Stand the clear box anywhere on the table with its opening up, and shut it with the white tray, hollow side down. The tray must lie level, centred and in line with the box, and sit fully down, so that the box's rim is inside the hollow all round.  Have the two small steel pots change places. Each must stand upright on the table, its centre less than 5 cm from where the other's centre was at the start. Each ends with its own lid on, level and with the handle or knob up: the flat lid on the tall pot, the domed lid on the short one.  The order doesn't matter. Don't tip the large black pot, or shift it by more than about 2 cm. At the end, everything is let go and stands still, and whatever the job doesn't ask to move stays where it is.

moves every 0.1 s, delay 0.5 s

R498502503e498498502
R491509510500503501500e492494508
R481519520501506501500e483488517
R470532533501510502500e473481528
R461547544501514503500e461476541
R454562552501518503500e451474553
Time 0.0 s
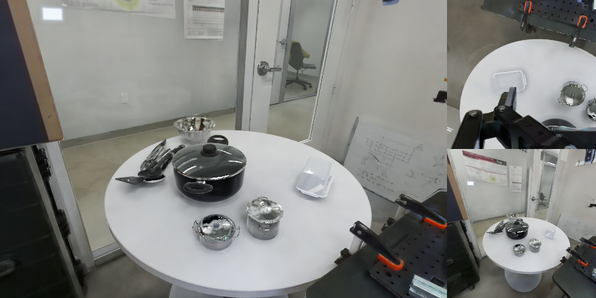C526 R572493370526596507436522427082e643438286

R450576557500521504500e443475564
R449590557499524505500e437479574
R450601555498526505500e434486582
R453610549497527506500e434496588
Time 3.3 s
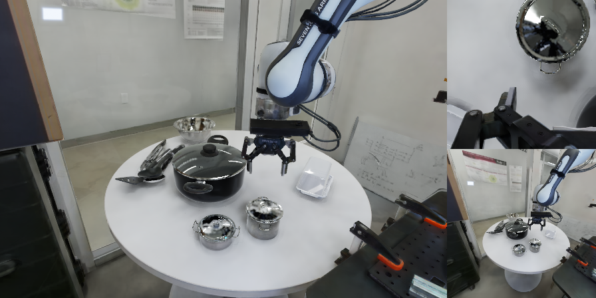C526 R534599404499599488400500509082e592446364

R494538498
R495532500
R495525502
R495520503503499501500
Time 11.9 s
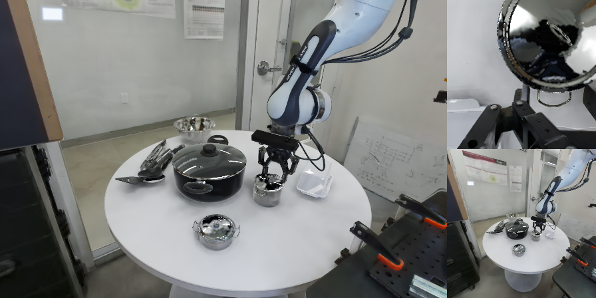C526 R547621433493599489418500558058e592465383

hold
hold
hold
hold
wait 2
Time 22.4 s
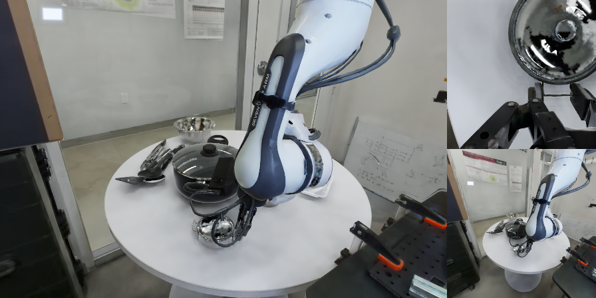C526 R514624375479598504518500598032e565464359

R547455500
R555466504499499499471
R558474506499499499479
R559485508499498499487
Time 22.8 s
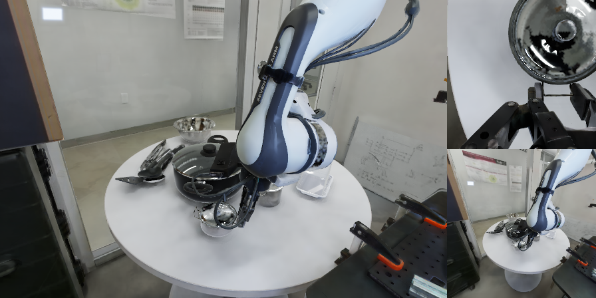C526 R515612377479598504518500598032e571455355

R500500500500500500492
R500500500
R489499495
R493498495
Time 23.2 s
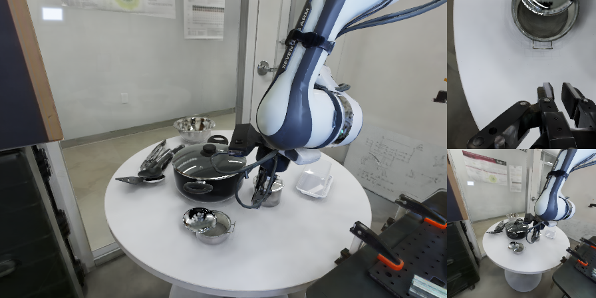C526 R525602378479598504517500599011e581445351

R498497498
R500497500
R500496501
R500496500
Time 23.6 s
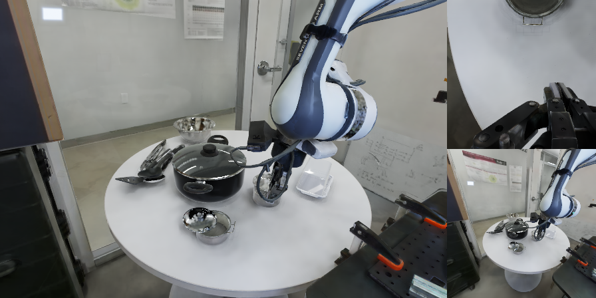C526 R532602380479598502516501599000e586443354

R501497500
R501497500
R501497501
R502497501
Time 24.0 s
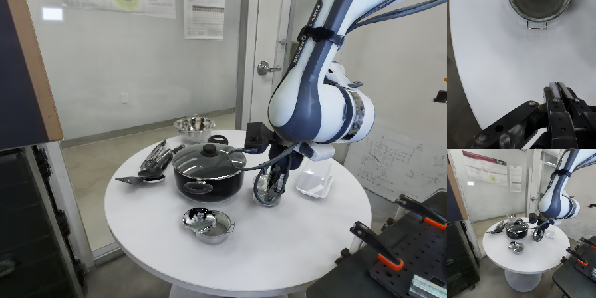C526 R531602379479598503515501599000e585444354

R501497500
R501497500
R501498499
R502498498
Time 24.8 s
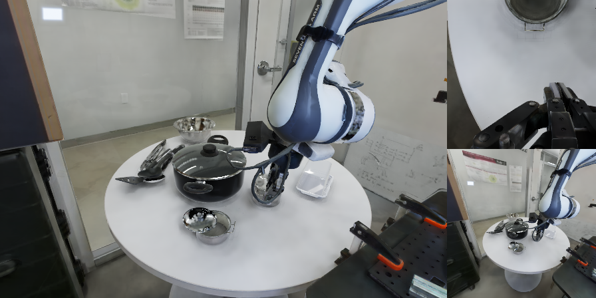C526 R531601380479598504517500599000e585443353

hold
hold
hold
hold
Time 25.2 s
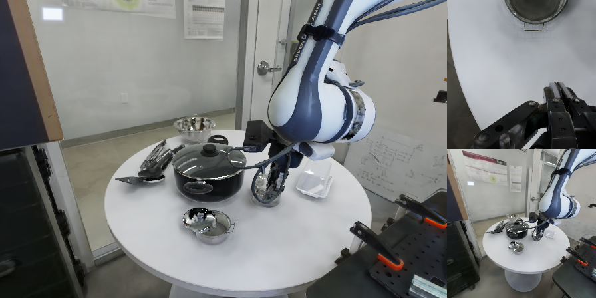C526 R531601380479598504517499599000e585443353

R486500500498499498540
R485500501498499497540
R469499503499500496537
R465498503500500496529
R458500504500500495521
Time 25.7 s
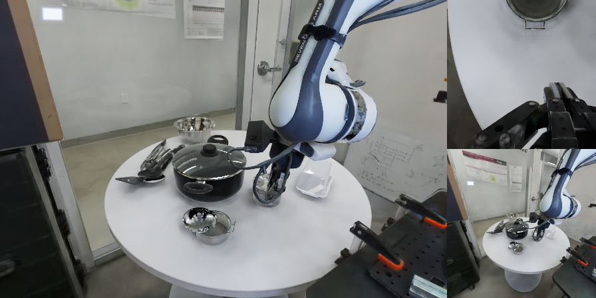C526 R531601379479598504517500599000e585443352

R454502506500500494513
R456504508500500493500
R454508511500500492500
R456512513500499492500
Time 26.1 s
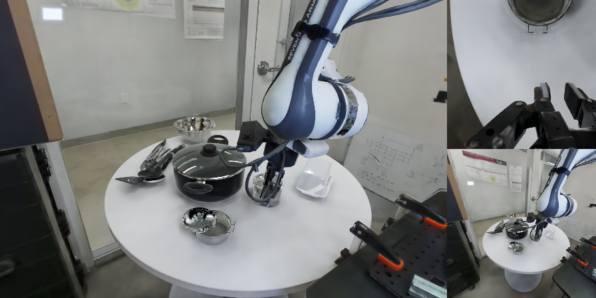C526 R528601379483598502517501599024e582443347

R458515515501499492500
R468516515501499493500
R473517515502499494500
R476517514502499495500
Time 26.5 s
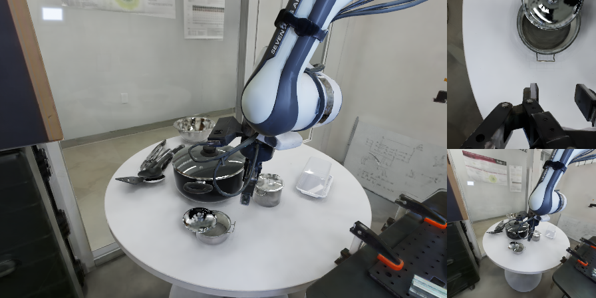C526 R517598378487599500517502598042e577443339

R478516513502499495500
R480515512501499495500
R483515511501499496500e477521494
R485514512502499496500e477520493
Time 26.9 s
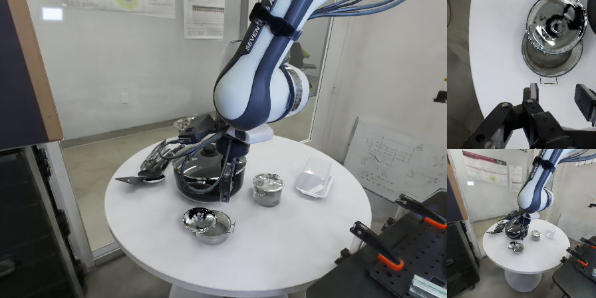C526 R504597378493600498518503598041e571446336

R486515511502499497500
R485515509502499497500
R485515508501499497500
R489515509
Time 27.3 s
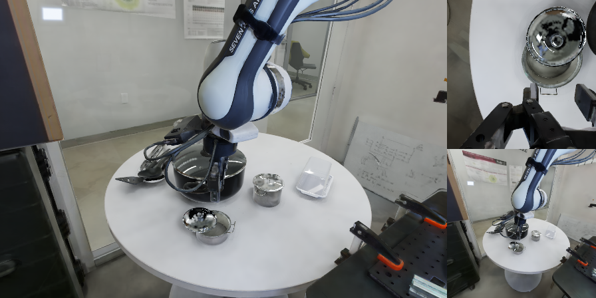C526 R499597379496600498518503598041e567449335

R492515509
R495515509e485515497
R496515509e486514497
R496514508
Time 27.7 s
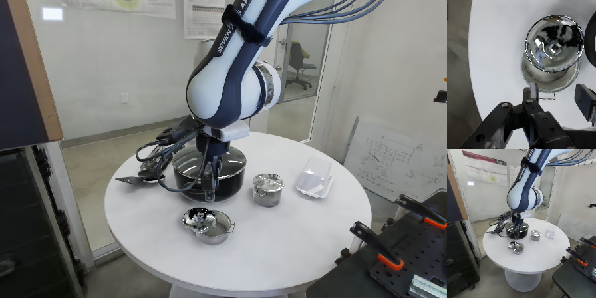C526 R496597379499600498518502598041e565451333

R496513507
R497510505
R498506504
R499501502
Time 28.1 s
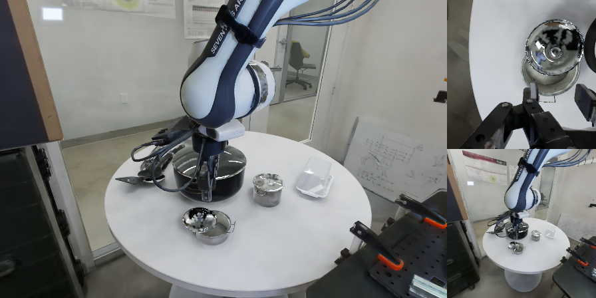C526 R495597380500600498518502598041e563452333

R500498500
R501497499
R501497498
R502497498
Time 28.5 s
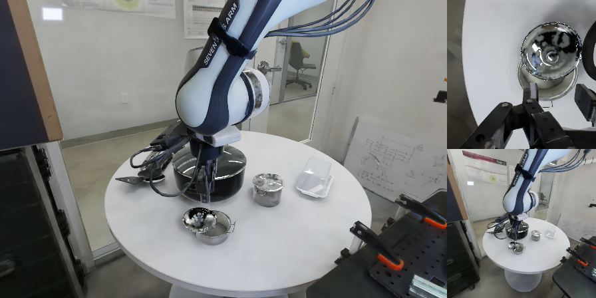C526 R494601381501600499518501598041e561455332

R502497498
R502497498
R502497499
R502497499
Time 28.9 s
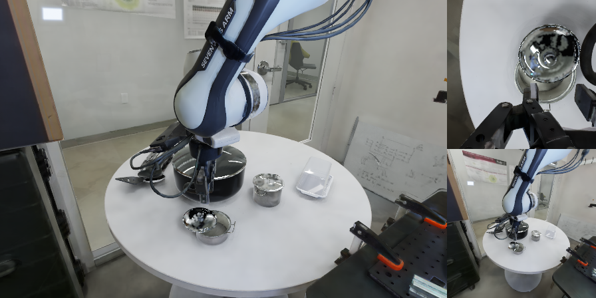C526 R493601382501600499517501599041e560456332

R502497499
R502498498
R503499498
R503500498
R502500499
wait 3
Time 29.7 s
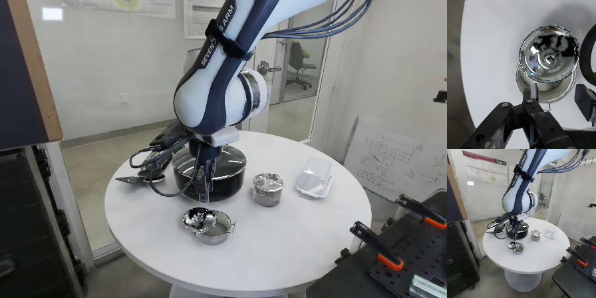C526 R493601382501600499517501599041e560456332

hold
R496498496502492499500
R492495493503484498500
R489493491505478497500
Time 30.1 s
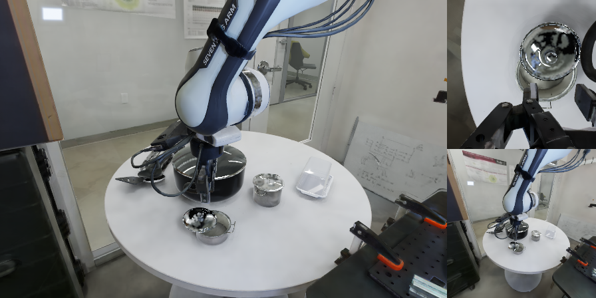C526 R494600382501600499517501598041e560455332

R488492491506475496500
R489493494506473495500
R490495497506473495500
R493497501506473495500
R494499503506473494500
R496501506507472494500
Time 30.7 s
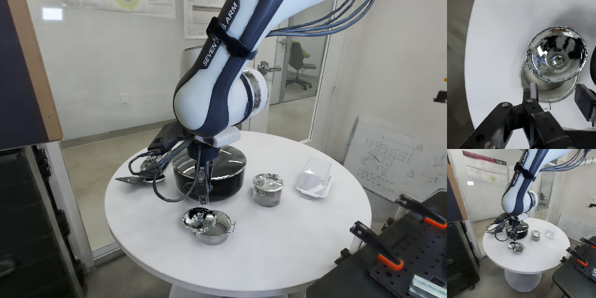C526 R492599379502600501503499600041e561455331

R496503507507472495500
R496505507507472495500
R497506508507472496500
R497508508507472496500
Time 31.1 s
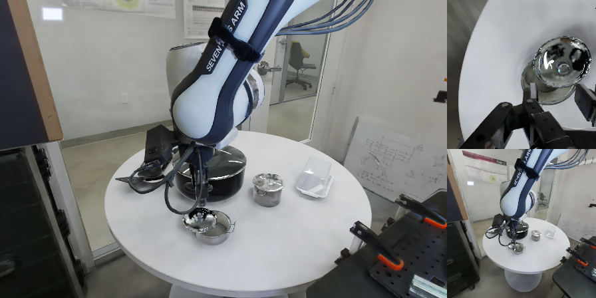C526 R490598376504600507476494597041e561454328

R497510508508472496500
R497511508508472496500
R496511508508471497500
R496511507507471497500
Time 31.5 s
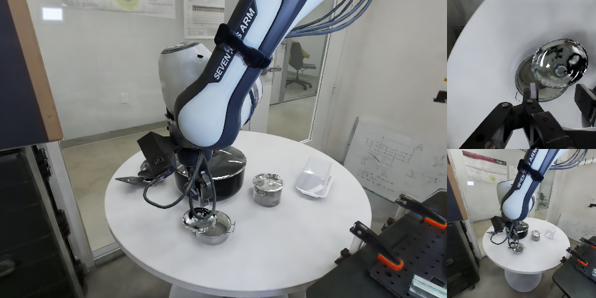C526 R489597376507599513450492586041e560454327

R497511507507471497500
R497511507507471496500
R497511507508471496500
R496511506508471496500
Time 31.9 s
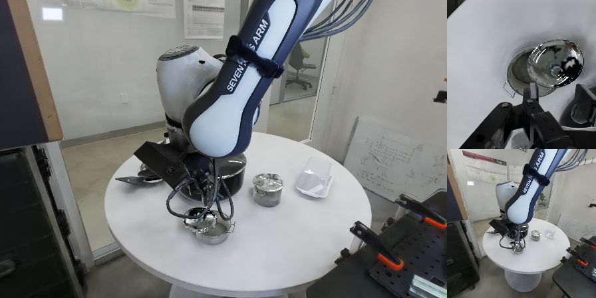C526 R490598376506598520429491569041e560454326

R496511505507471497500
R496510504505479498500
R496509504504487499500
R496507504503493500500
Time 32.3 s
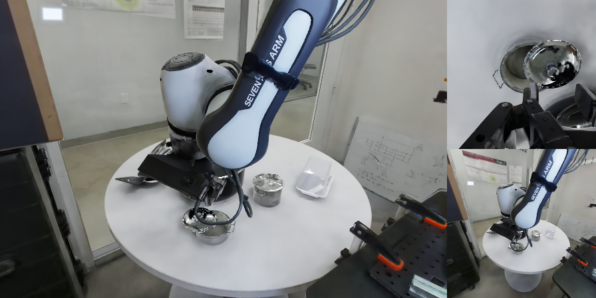C526 R490599377503597526412491546041e560455325

R495506504503495500500
R495506504502496500500
R495507504502497500500
R496506504
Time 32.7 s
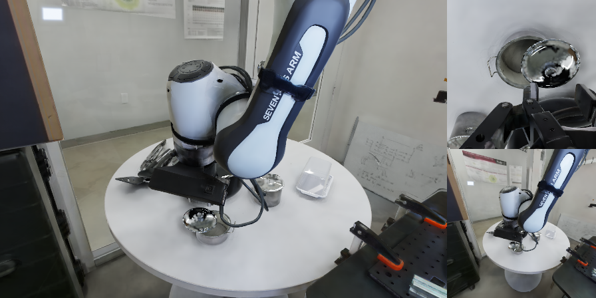C526 R490601378500595531403492524041e559455324

R496505503
R495503502
R495501501
R496499501
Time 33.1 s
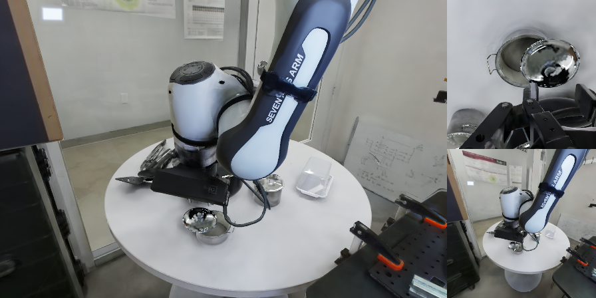C526 R490601378499595531402492521041e559455324

R498499500
hold
hold
hold
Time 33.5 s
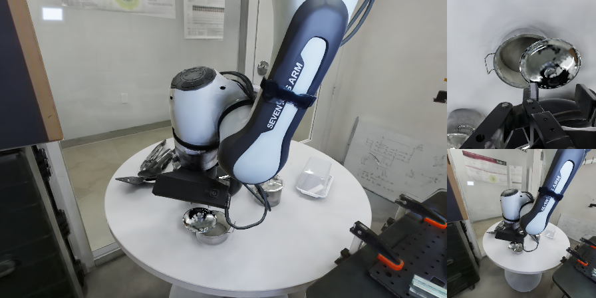C526 R489602379499595532402492519041e558457324

R502500500
R502500500
hold
hold
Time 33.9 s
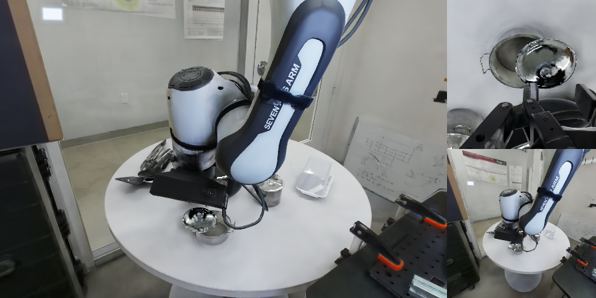C526 R488602379498594533402492518041e558457323

hold
hold
hold
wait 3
R500511502
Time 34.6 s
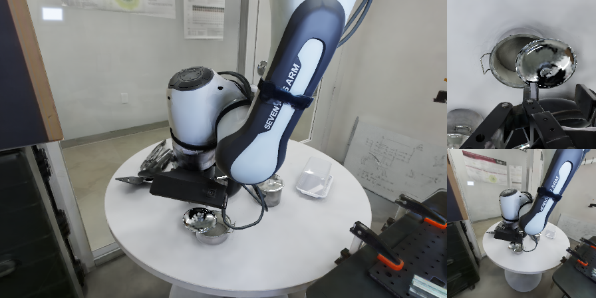C526 R488602379498594533402492519041e558457323

R500523506
R499533508
R496539511
R493535510500500503500
R491530508499500504500
R490523506499500504500
R490517504499500503500
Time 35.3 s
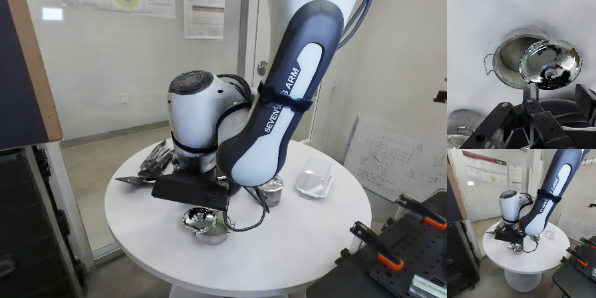C526 R490605379500594533402493519041e557459324

R490511502498500503500
R491507501498500503500
R492505500498500503500
R492504499498500503500
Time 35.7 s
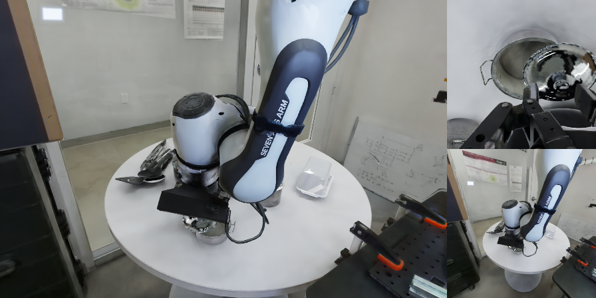C526 R491614382501594534402494519041e552465324

R493504499498500503460
R493505499498500503460
R495504499498500503462
R497504500498500502471
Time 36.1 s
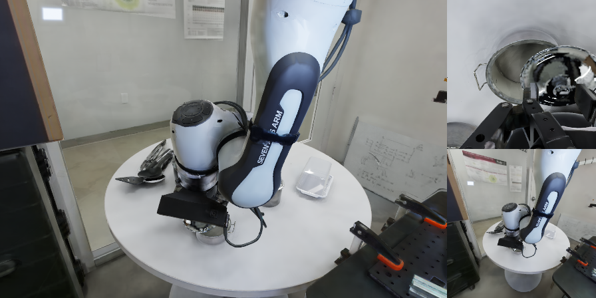C526 R490616383501594535402493519041e550468325

R498502500499500501480
R500502498499499500483
R501502498499499499483
R501502498500499499483
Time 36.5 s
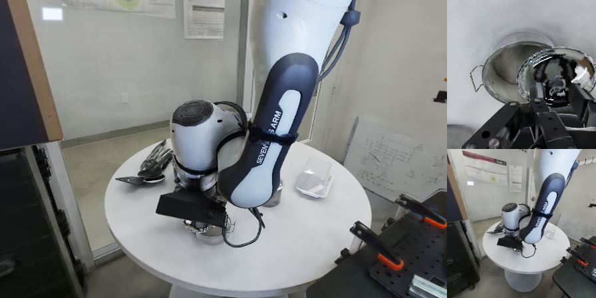C526 R489617383499594534402492519025e550468325

R501502498
R501502498
R501502498
R501502498
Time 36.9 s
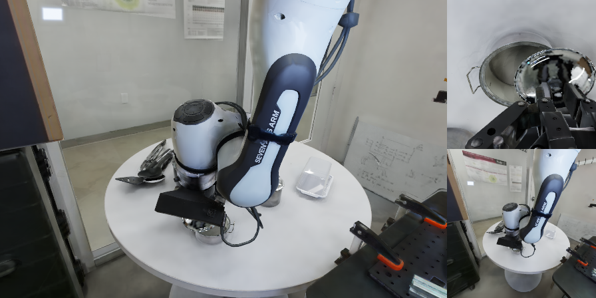C526 R488617384498594533403491520017e550468326

R501495497
R502488496
R508486494499499497490
R514484494498499496490
R515484494498500495490
R519485495498500495490
R520485496498501495490
R521486496498501495490
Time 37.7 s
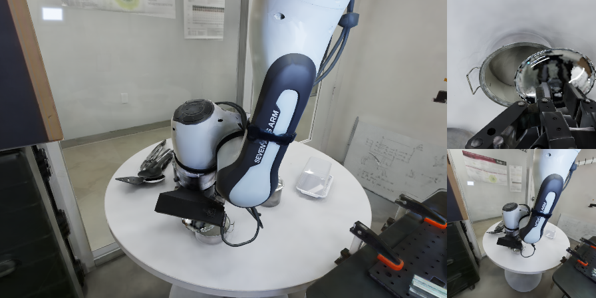C526 R488617383498594533402491520017e550468326

R520486497497501495490
R520486496497500495490
R521487497497500495490
R519487497498501495490
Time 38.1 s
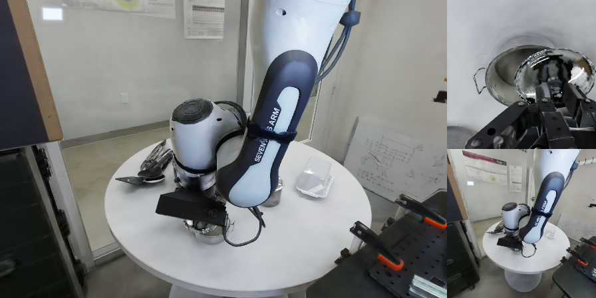C526 R490617382500595532402494519017e551467326

R516487497498501496490
R513487497499501497490
R512487497
R512487498
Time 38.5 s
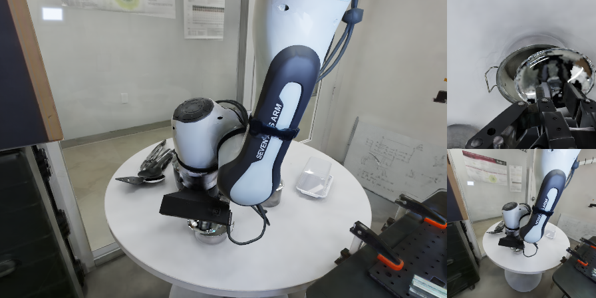C526 R492616382503595531402497519017e551466327

R512487498
R510488498
R506490499
R503493499
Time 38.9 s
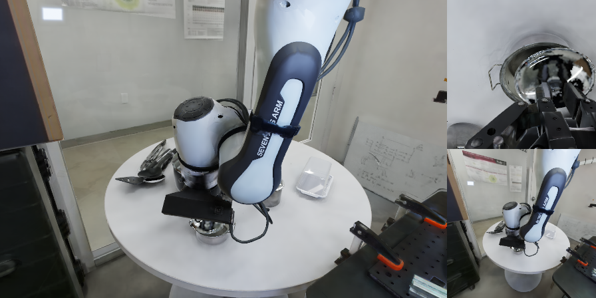C526 R494616382504595530402498519017e552465328

R501497500
hold
R499502502
R498503502
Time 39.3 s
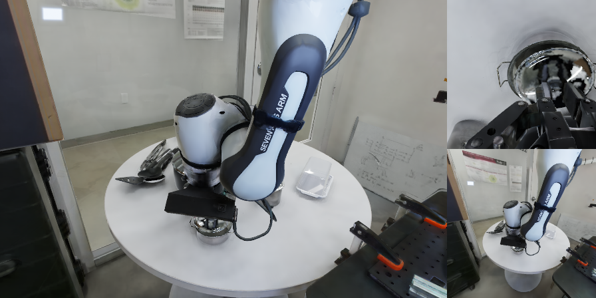C526 R496614381506595530402500519017e553463328

R498502502
R498502502
R498502502
R498502502
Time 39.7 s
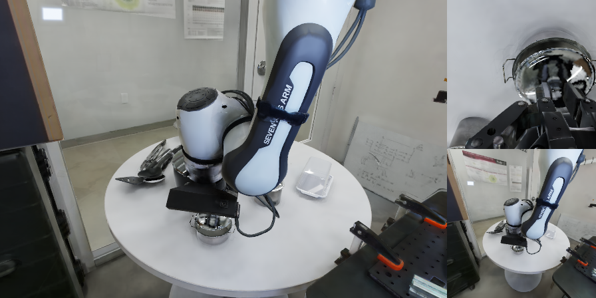C526 R497613381507595529402501519017e555461328

R498502502
R498502502
R498502502
R497502502
R497502502
R497501502
R498501501
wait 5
R501503500
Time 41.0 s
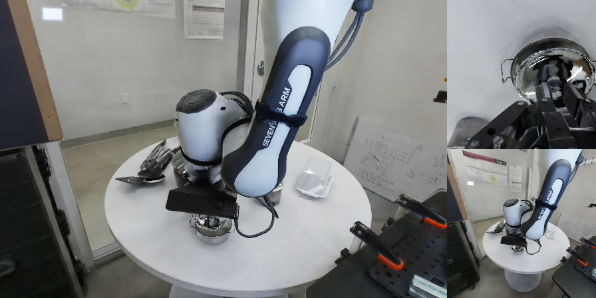C526 R497613381507595529402501519017e554462328

R502506500
R502507500
R501509500
R500510501
R498510501
R498510500
R498507500
R498505500
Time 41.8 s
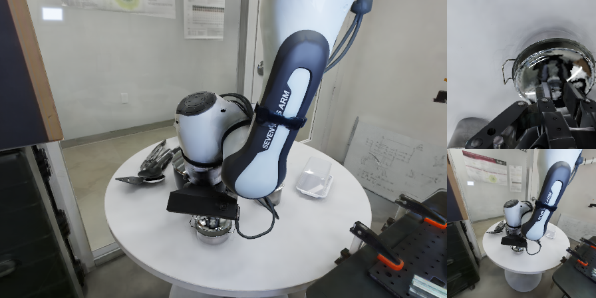C526 R497614381507595530402502519017e554463328

R498503500
R498501500
R498501499499501502524
R498501499499501502524
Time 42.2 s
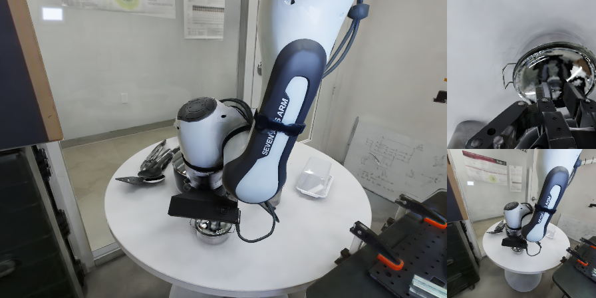C526 R498617381507595530402502518017e552465328

R499501499499501501524
R500502500499501501516
R500502500499501500508
hold
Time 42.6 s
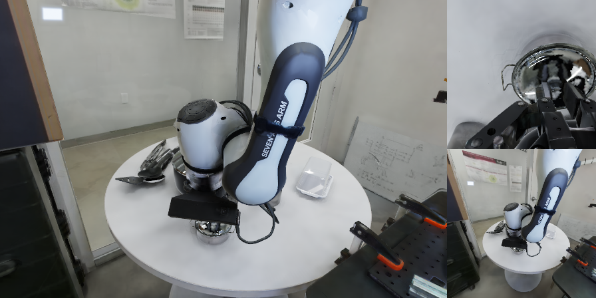C526 R498617381507595530402502518017e552465328

hold
R499501498
R499500498
R499500498
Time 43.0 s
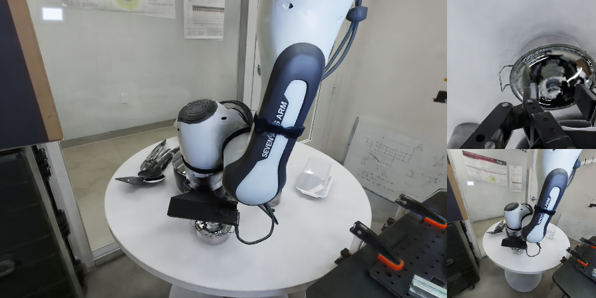C526 R497617381506595530402501519041e552465328

hold
hold
hold
hold
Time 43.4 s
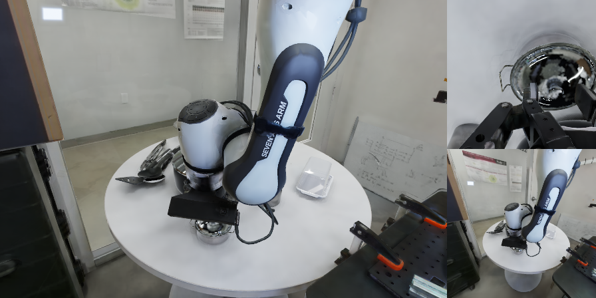C526 R497618382507595530402501519042e552465328

hold
hold
R502480495500502500500
R502460490499504501500
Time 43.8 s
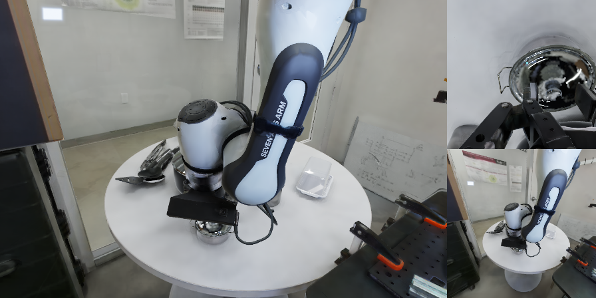C526 R497618381506595529402500520042e552465328

R508448490498511503500
R516441489497518504500
R524445490496523505500
R529451491495525505500
R528463492495526506516
R526472492495526506516
R522481493495527506513
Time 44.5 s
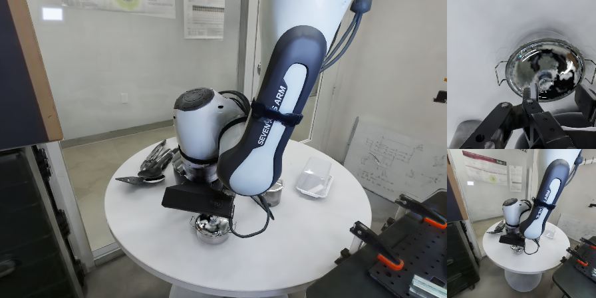C526 R495611381506596528403499525042e555461328

R520488494495527506505
R517492495495527506500
R516493496495527506500
R514493495495527507500
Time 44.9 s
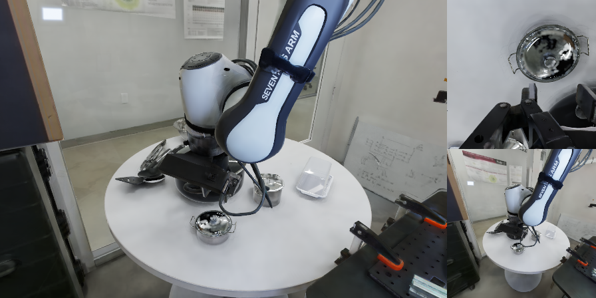C526 R499599380506597522412495548049e563451328

R512493494495527507500
R511493494495527507500
R511493495495527508500
R511493495495527508500
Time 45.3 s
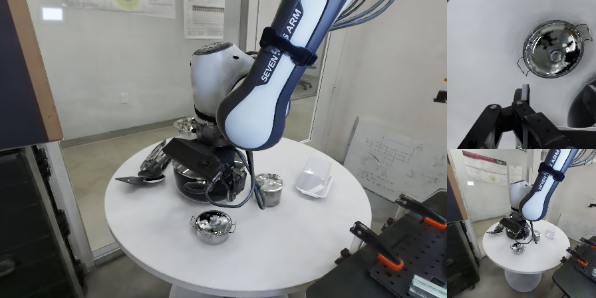C526 R503597379505599516429493570058e567448329

R511494496496527509500
R512497496496528508500
R514500496496528508500
R516506496497526508500
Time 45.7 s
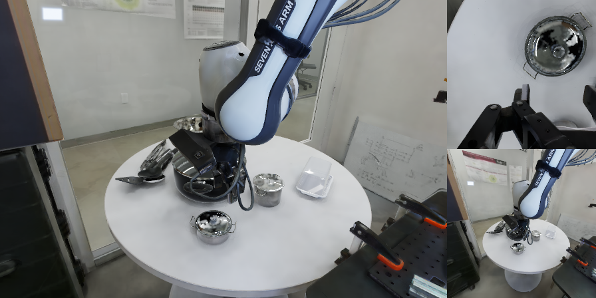C526 R505597379504599510450493587058e568448330

R517508497497524507500
R517508498498520506500
R515508499499516505500
R512507500500513504500
